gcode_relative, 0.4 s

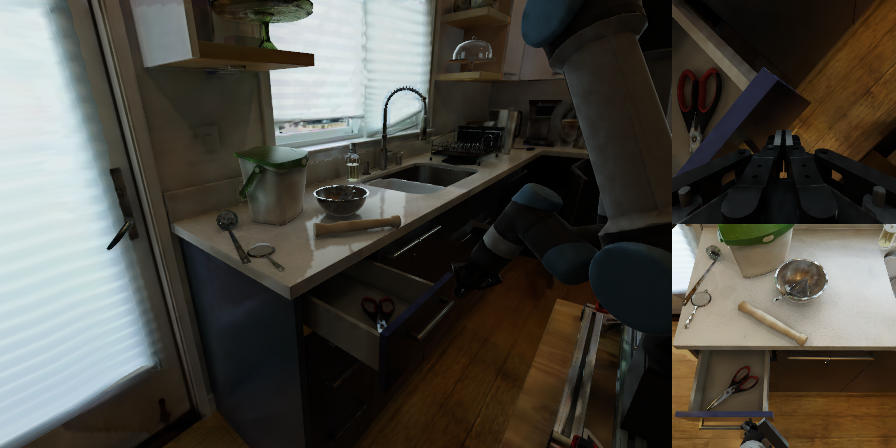R 393 -50 -55, 42 0 -91, -67 -67 -31, 1. Camera 156 657 393, 63 -68 -36, -74 -67 -2

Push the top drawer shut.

G91 G1 X0.3 Y0.6 Z0.8 A0.0 B0.0 C0.0 S0.1
